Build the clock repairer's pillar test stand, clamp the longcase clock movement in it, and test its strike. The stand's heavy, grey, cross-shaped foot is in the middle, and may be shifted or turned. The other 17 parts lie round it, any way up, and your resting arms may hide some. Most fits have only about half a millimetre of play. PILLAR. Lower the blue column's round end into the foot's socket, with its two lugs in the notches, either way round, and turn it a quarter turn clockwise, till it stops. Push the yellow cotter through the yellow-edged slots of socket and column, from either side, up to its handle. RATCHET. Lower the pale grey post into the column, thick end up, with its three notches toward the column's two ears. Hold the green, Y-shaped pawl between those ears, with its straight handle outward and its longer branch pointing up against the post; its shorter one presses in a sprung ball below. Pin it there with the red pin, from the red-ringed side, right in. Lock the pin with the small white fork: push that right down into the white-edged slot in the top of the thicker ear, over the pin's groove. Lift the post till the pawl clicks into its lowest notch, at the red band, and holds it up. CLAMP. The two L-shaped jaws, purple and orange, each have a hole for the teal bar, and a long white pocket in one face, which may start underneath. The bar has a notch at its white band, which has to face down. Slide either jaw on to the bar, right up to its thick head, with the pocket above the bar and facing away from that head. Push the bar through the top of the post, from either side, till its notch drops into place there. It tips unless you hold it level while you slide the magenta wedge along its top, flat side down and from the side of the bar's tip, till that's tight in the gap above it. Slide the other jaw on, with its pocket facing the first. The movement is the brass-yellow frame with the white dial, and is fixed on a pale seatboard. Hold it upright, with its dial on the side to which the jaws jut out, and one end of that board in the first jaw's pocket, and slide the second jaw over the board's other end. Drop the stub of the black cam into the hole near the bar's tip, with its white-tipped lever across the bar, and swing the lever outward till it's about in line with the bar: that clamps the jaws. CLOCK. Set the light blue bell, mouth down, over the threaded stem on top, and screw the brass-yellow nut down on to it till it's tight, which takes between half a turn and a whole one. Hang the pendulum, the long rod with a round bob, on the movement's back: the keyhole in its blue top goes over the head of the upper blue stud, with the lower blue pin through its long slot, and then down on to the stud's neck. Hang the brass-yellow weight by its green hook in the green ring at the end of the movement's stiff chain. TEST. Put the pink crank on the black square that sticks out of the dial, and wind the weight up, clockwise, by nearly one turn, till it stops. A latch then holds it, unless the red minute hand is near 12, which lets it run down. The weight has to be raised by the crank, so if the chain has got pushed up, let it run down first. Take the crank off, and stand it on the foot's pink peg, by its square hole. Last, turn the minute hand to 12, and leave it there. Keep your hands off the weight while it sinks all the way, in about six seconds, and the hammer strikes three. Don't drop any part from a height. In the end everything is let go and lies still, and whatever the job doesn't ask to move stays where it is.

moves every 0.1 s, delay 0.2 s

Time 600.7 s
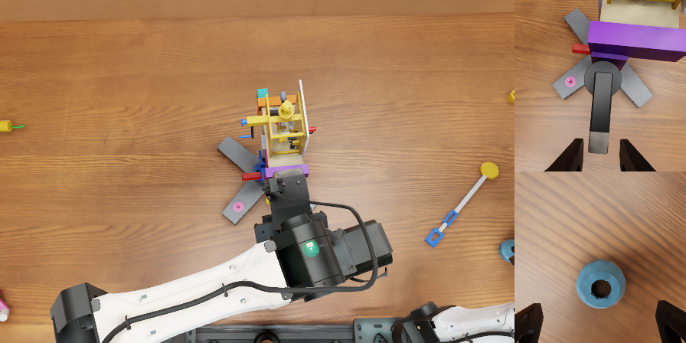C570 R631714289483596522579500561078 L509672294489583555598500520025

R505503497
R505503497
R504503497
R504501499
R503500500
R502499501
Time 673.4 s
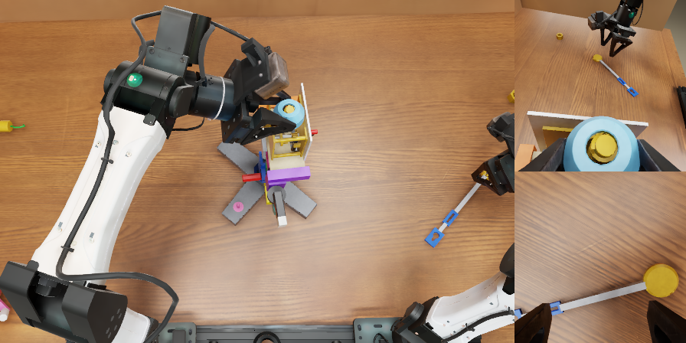C570 R613703326476594524586509549066 L512644326589546505512487402045

L502500497496500498490
L503501496496500498490
L503501496496500499490
L502501496496500499490
L503500497497501499490
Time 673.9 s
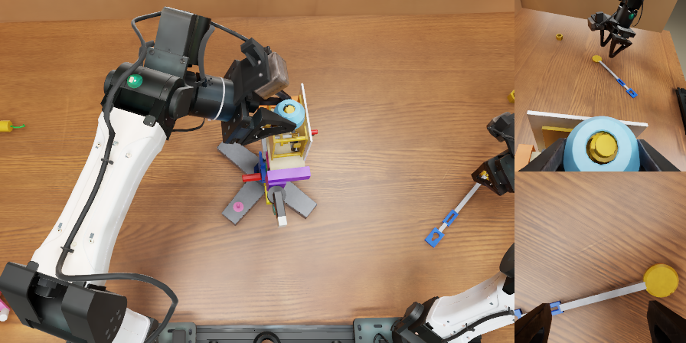C570 R613703326476594524586509549066 L512644326589545505512486402045

L503500497497501499490
L503500497
L503500497
L503500497
L503500497
L503500497
L503500497
L503500497
L503500497
L503500497
L503500497
L501500498499500500490
L500500499
hold
L501500498
L501499498
L501499498
L501499497
L501499497
L501498497
L502498497
L502498497
L502498497
L502498497
L502498497
L502498497
L502498497
L502498497
L502498497
L502498497
L502498497
L502498497
L502498497
L502498497
L501498498
L500499500
hold
L500498499
L501498498498501499490
L501498498
L501498498497501499490
L502498497496501498490
L502497498496501498490
L502497497496501498490
L503497497495501498490
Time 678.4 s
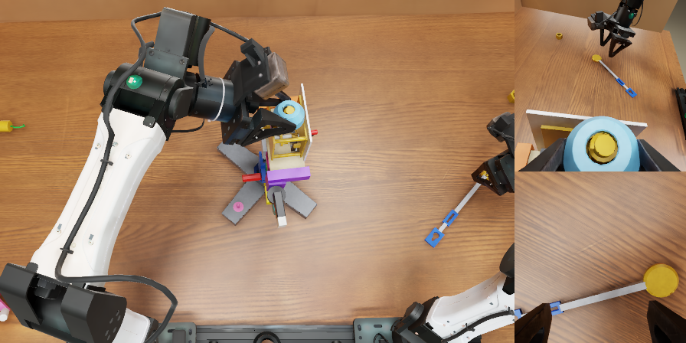C570 R613703326476594524586509549066 L512644326589545505513485402045

L503497497495501497490
L503495498495501497490
L504493497496501496490
L504493498496501496490
L504493497496501496490
L504493497497502496490
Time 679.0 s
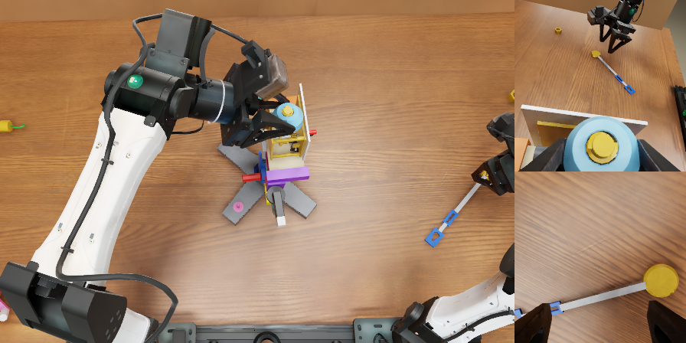C570 R613703326476594524586509549066 L512645325588547504514483402045

L503493498498502497490
L503493498499502497490
L502493498
L501493498
L501494498
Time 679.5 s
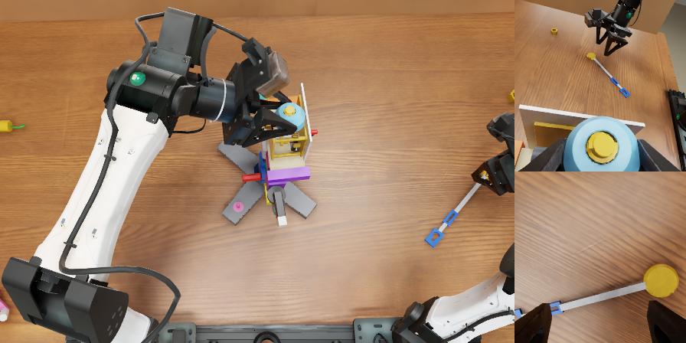C570 R613703326476594524586509549066 L513645325589545502513479403045

L501494498
L501494498
L501494498
L501495498
L501495499
L501495499
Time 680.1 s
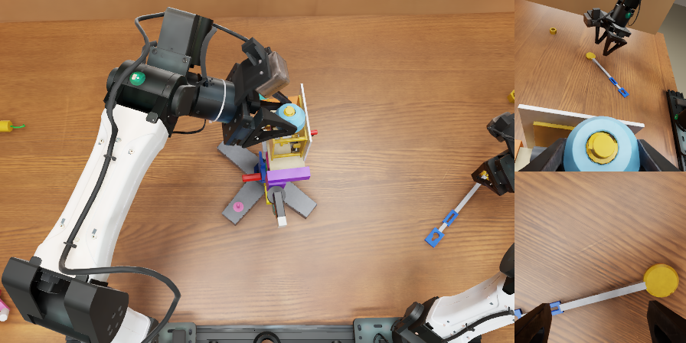C570 R613703326476594524586509549066 L513645325589546501513478403045

L501495499
L501495499
L501495499
L500496499
L500496499
L500497499
L500498499
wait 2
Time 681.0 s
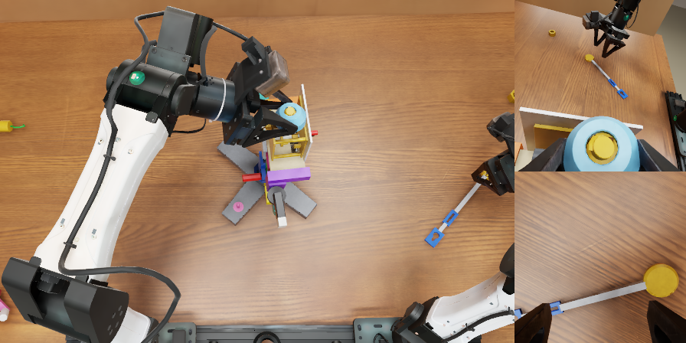C570 R613703326476594524586509549066 L513644325589545501512478403045

L500499500503500500490
L500498500506501500490
L500499501508501501490
L499501500508500503490
L497503501509499504490
L497504501510499504490
L496504501511498505490
L495505500510498505490
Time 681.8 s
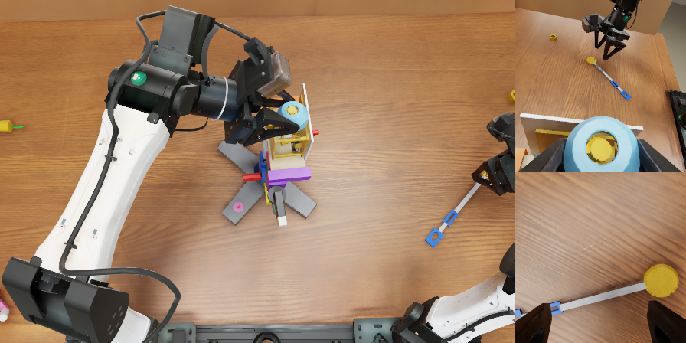C570 R613703326476594524586509549066 L514644325590544502510484402045

L495507500510498506490
L494509501509497507490
L493513504509496508490
L492515507509495509490
L492515508508495508490
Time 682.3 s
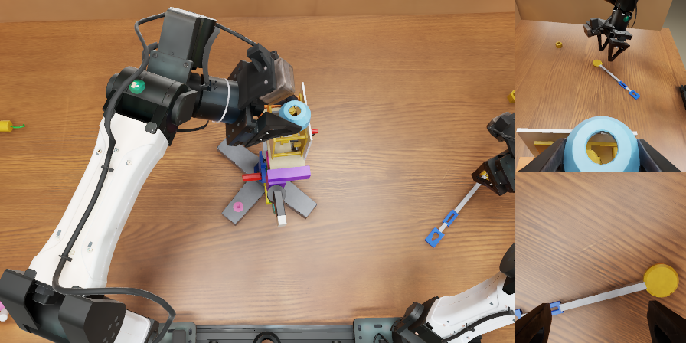C570 R613703326476594524586509549066 L514642324589545505508495400045

L491515508506495508490
L490515509504495507490
L490515510502495506490
L490516511501495506490
L489516512501495505490
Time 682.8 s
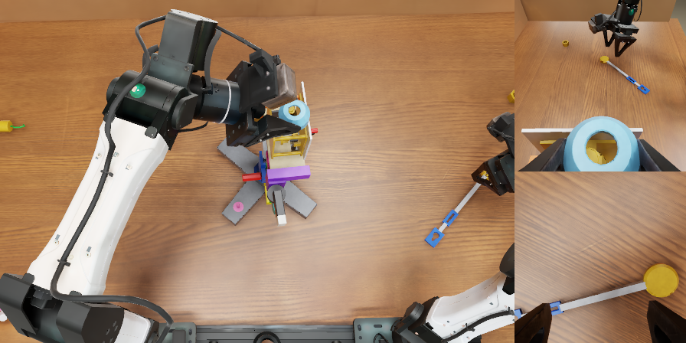C570 R613703326476594524586509549066 L514643325588547509508502400045

L490516511501494505490
L491516510500495505490
L491517509499495505490
L491516509499495506490
L491516509499495506490
